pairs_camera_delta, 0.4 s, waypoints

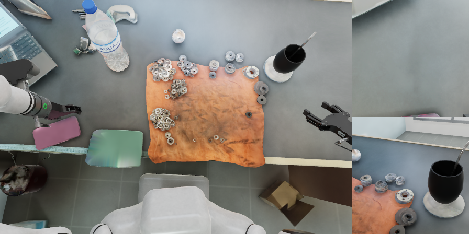R 427 -22 603, -32 -61 73, 93 -35 12, 62. L -359 -9 663, -5 12 99, 96 -26 8, 62. Camera 697, 2 -23 -97

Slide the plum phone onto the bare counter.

L: position x=-30 y=-2 z=+6 rotation rx=-0.7 ry=-0.7 rz=-3.4
